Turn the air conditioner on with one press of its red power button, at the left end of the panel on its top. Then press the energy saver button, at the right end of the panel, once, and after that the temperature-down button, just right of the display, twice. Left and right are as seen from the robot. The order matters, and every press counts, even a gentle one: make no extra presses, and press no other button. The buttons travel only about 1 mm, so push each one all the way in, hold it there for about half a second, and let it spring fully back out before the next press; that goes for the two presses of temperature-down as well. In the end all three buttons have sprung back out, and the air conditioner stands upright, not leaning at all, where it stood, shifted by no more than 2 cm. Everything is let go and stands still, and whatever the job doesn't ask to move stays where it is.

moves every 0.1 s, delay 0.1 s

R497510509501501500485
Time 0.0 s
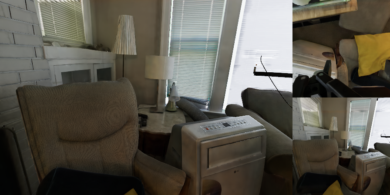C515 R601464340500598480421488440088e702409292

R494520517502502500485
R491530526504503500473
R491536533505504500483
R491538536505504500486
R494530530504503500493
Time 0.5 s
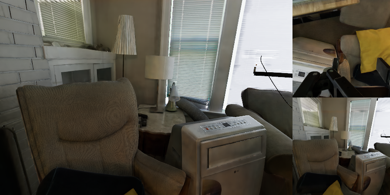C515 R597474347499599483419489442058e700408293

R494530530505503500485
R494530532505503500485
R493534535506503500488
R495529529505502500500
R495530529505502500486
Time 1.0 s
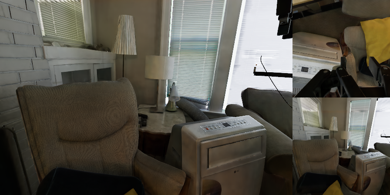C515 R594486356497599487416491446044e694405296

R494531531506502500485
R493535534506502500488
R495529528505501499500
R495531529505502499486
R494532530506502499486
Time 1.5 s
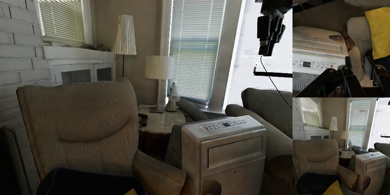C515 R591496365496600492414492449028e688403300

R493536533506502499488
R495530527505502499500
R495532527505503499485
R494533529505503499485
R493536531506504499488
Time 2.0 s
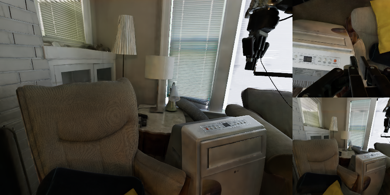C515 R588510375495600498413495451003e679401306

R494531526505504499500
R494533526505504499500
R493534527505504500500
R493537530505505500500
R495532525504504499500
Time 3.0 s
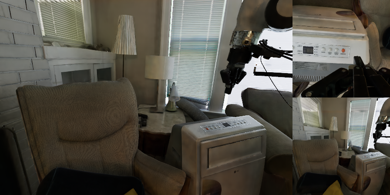C515 R584536392495599509409499458000e660401325

R490535525504504500500
R489539527505505500500
R490533523503504500500
R490536523503504501500
R491538525504504501500
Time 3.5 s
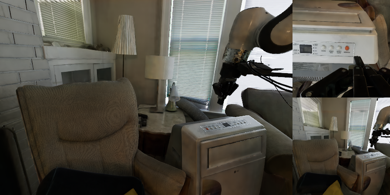C515 R582549398496599514408501462000e651405338

R491541526505505501500
R492536522503504501500
R491534518502503500500
R491529515
R491525513
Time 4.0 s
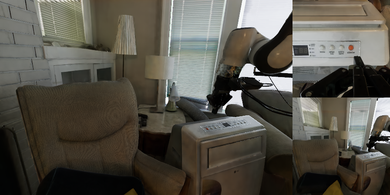C515 R581562404496598517406502466000e643411348

R492521512
R494517511502501501500
R495514510
R496512509
R496510508
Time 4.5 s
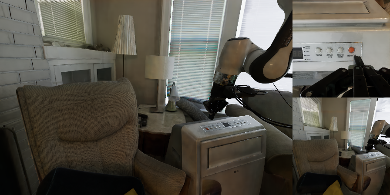C515 R580569406496598518406502466000e638416353

R496509508
R496509508
R496507508
R497505507
R497502506
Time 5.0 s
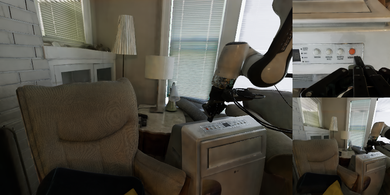C515 R580572407496598518406502467000e636418355

R497500505
R497499505
R498499505
R499500504
R499500502
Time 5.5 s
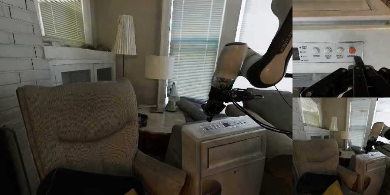C515 R579572408495598519406502467000e635418355

hold
hold
hold
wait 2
R502508500
R504516499
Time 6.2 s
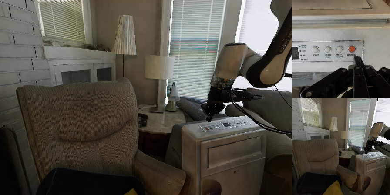C515 R579572409495598519406502467000e634419355

R504521499
R503523499
R501520501
R499516503
R498512504
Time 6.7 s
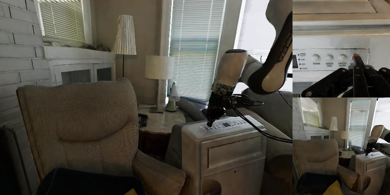C515 R581579408495598519406502467000e631423357

R498509503
R498508503
R498508502
R498508502
R499509502
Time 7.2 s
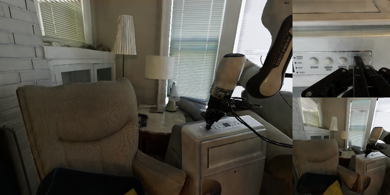C515 R580582409495598519406502467000e628425358

R499507502
R499506502
R499506501
R499506501
R499506501
R499506502
R500497500
R500489498
R505481498
R511474498
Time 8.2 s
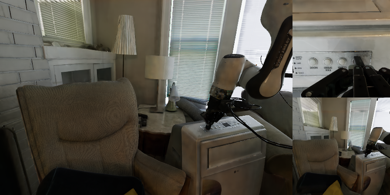C515 R580582409495598520406502467000e629425358

R526472502
R541472505
R543475504
R547479505
R547481505
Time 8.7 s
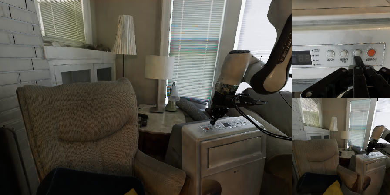C515 R589577414496598520405502469000e634421359

R550483506
R541485504
R542485505
R543486506
R548486509
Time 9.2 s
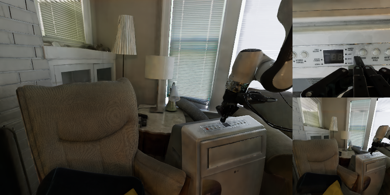C515 R604576418496598519405502469000e641419361

R541487507
R541487507
R542487507
R545487508
R537487505
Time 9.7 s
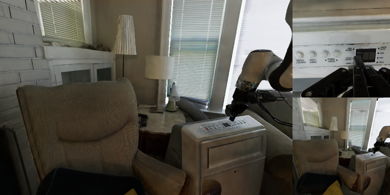C515 R620575424496598519405502469000e649418364

R538488506
R536489505
R536489505
R530490504
R525492502
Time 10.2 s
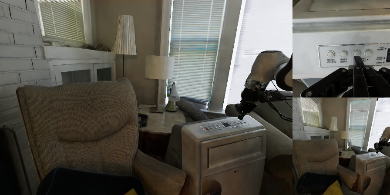C515 R633575428496598519405502469000e656418367

R520493501
R516495500
R514496499
R512497499
R509497498
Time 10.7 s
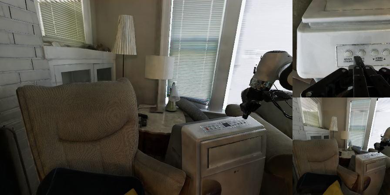C515 R640575431496598519405503469000e660418368

R507500498
R505502498
R505504499
R505504500
R505502501
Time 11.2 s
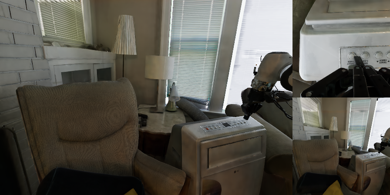C515 R641576430496598519405502469000e661418369

R505500502
R504498502
R503497502
R503497501
R503497501
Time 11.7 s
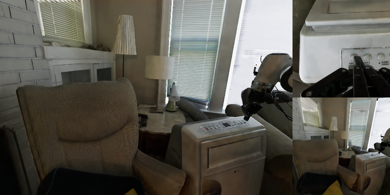C515 R641577430496598519405502468000e661419370

R503497501
R503497500
R501497499
R499498498
R498498498
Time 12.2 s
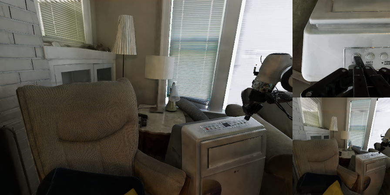C515 R643577431495598519406502467000e662419371

R498498498
R499498498
R501498498
R501498499
R501498499
R501498499
R501498498
R501499499
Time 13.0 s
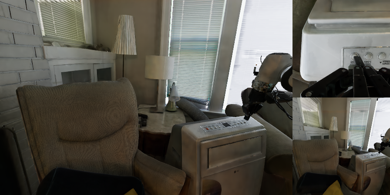C515 R642577431495598519406502466000e662419370

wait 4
R501504501
R501509502
R500512502e487509508
R500515503
R498516502
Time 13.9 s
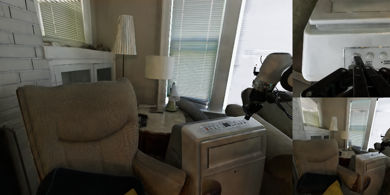C515 R643577431496598519405502468000e662419370

R496517503
R497517504
R498517506
R498515507
R497513508
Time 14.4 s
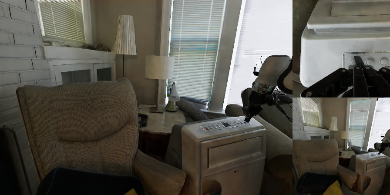C515 R643580430495598518405502468000e660420372

R497511508
R497509508
R497509508
R497509508
R497500505
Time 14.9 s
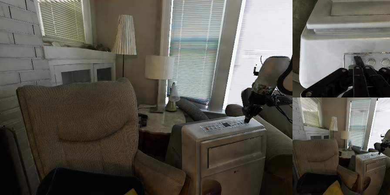C515 R642581431495598519405502467000e659421372

R499489501
R495481497
R491475493
R481475486
R476477480
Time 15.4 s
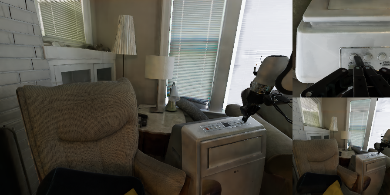C515 R639578432494598520406501465000e658421371

R478481479
R478487479499503498500
R482491482499503498500
R486494484499503498500e490493487
R489495487499503499500
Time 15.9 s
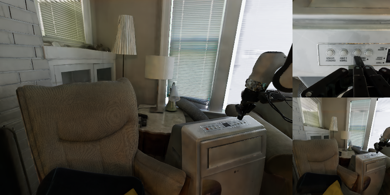C515 R629576427494598520406501465000e653418367

R494495490499503498500
R498494494499503498500
R498496495
R498498496
R498501497
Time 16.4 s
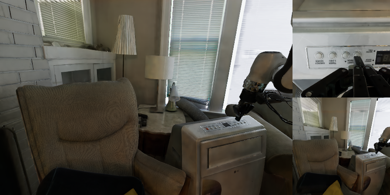C515 R626576425494598520406501466000e651418366

R498503497
R499503498
R500502498
hold
R502500499
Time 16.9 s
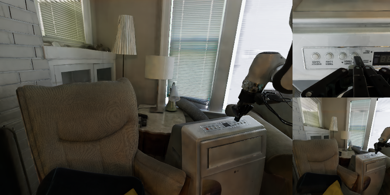C515 R624577425494598520406502466000e649419366

R502500499
R502500499
R502500499
hold
hold
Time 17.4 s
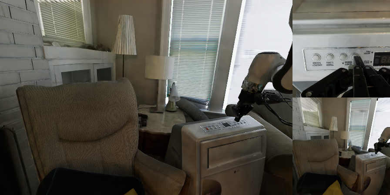C515 R625577425495598519406502467000e649419366

hold
hold
hold
R500503501
R500507501
R500510502
